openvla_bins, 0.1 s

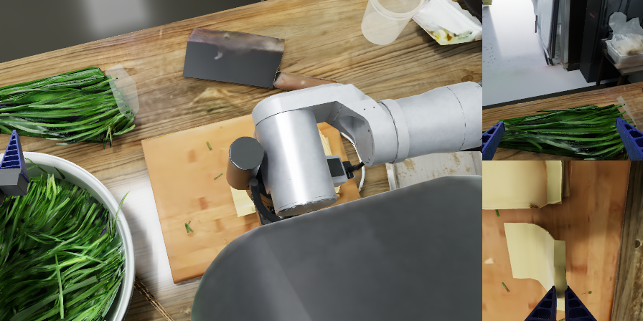R 35 71 808, 0 25 97, 25 94 -25, 9. L -366 -31 703, -1 -85 53, 100 -4 -3, 103. Camera 900, 0 -26 -97

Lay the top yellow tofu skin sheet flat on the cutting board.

131 139 134 128 128 128 11 128 128 128 128 128 128 255
